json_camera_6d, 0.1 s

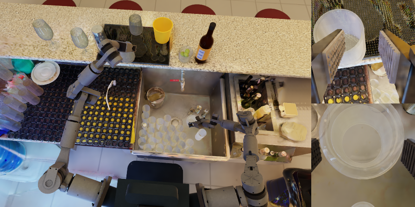R 321 151 1579, -17 0 99, 93 -33 16, 78. L -143 -301 1015, 15 -25 96, 97 21 -9, 35. Camera 1602, 1 -39 -92
{"right": {"position": [0.321, 0.151, 1.579], "rotation": [-0.324, -0.944, -0.059, 0.931, -0.330, 0.158], "gripper": 0.078}, "left": {"position": [-0.143, -0.301, 1.015], "rotation": [0.178, -0.944, -0.277, 0.973, 0.211, -0.093], "gripper": 0.035}}

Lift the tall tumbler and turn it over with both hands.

{"right": {"position": [0.321, 0.151, 1.579], "rotation": [-0.324, -0.944, -0.059, 0.931, -0.330, 0.158], "gripper": 0.081}, "left": {"position": [-0.144, -0.301, 1.017], "rotation": [0.175, -0.946, -0.273, 0.973, 0.208, -0.096], "gripper": 0.036}}
